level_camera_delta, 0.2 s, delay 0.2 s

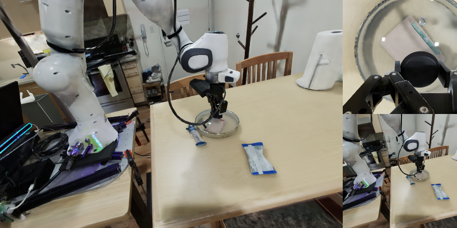R 147 409 591, 0 100 0, -24 0 97, 56. Camera 479, -9 53 84, 99 17 0

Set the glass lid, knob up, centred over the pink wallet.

R499505501500500501534
